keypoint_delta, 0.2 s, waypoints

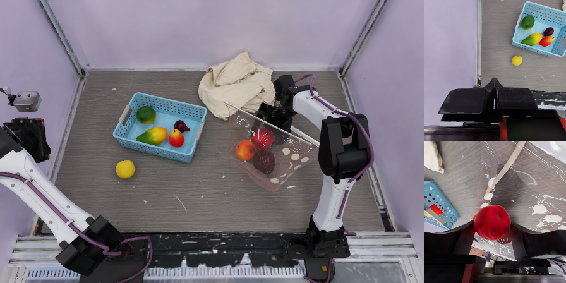R 183 876 545, -30 95 14, 89 32 -31, 78. L -422 642 366, -7 73 68, 100 6 5, 0. Camera 943, 0 86 52, 100 0 0

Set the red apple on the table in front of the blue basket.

R508425487514493522478489540 L500500500500500500500500500
